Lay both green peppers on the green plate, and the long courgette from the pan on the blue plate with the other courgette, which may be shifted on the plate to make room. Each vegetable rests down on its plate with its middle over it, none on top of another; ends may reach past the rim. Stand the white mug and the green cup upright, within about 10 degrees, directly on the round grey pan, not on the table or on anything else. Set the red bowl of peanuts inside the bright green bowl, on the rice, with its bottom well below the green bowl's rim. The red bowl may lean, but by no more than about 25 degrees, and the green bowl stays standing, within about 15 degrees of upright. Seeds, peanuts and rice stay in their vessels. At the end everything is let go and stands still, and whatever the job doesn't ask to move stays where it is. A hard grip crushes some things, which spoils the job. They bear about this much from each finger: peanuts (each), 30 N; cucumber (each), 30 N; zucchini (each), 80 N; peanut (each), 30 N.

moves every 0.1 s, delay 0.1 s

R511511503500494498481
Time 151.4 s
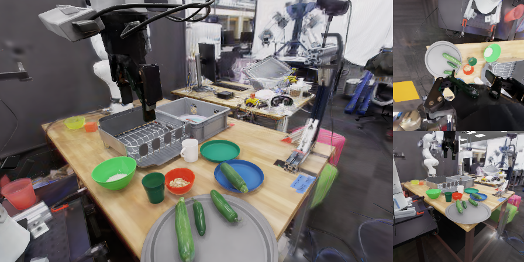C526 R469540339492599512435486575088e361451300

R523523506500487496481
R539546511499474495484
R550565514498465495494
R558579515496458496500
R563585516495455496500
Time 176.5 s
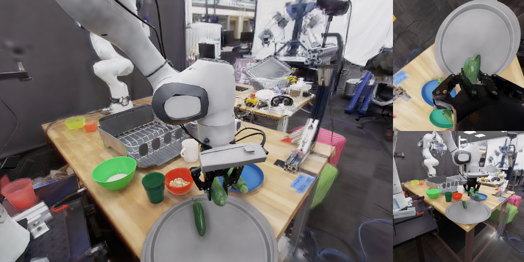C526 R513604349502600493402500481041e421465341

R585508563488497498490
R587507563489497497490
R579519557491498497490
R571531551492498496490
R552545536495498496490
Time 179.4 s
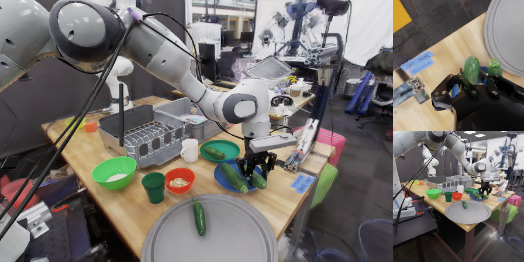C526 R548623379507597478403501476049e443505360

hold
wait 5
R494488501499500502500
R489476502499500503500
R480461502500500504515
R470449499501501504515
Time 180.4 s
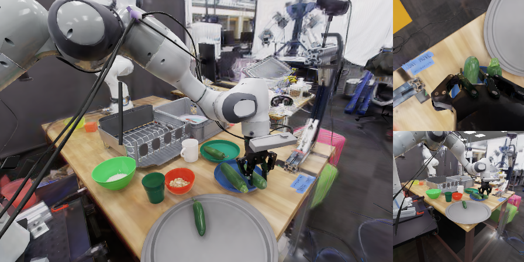C526 R548622379507597478403502477049e442504360

R453456486504502503512
R438469473507502503500
R422483462509503503500
R411491456510502503500
R404493455511501504500
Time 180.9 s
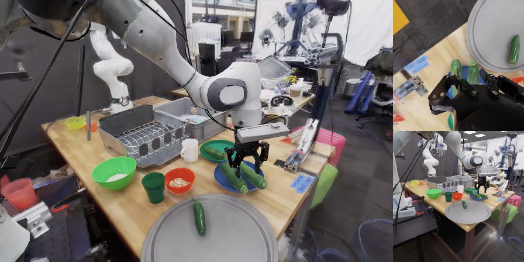C526 R538610374505598482402502481064e435487357

R402491456512501504500
R406489459513500503500
R411488462513500503500
R433495474510499502500
R455502485507498501500
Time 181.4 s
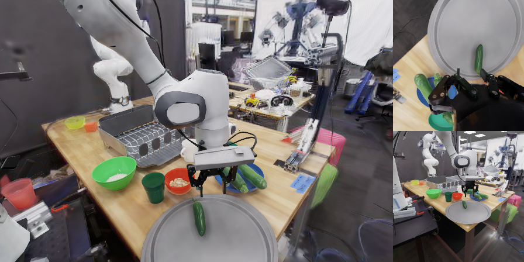C526 R505611355500600495401499487064e422466344

R477502497505497499500
R491501503503497499500
R498498505502497499500
R502495505502497499500
R503495504502497499500
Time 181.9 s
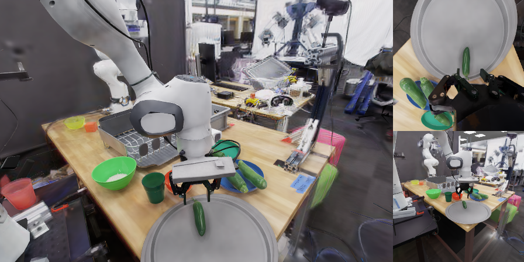C526 R495613351499600498401499487064e418462340

R503495503502497500500
R502495502502497500500
R502496501
R501498501
hold
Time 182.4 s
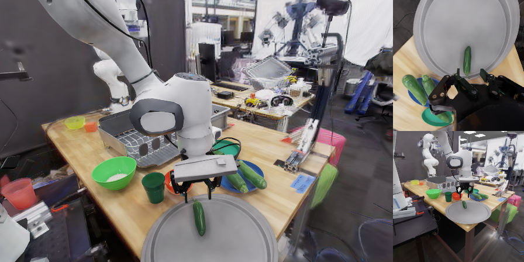C526 R496612352500600500401500485064e418462338

hold
R498501500
hold
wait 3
R503516500500500499500
R508530501
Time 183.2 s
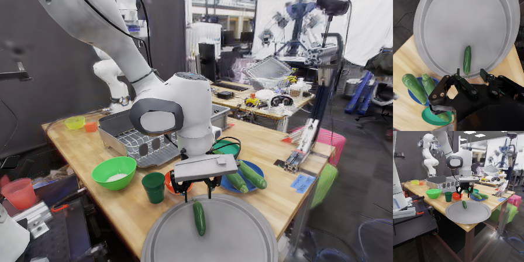C526 R496611352500600501401500484064e419462338

R508543501
R510552500
R511546500499500497500
R513537500499500497500
R509523500499500498500
